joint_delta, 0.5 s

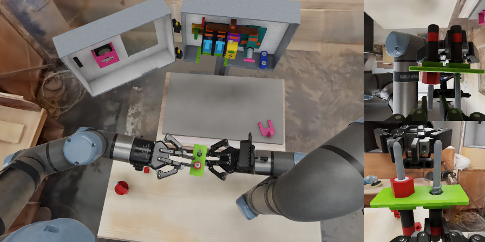R joints -55 -147 -121 67 138 -17, 429 55 946, 9 97 -24, 100 -9 1, 16. L joints -69 -107 -124 -106 29 -20, 397 87 1033, -11 -98 -18, 99 -12 0, 19. Camera 247 80 1769, 35 5 -94, 5 -100 -3

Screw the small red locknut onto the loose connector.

R500500500500500500484 L566447571466628759527
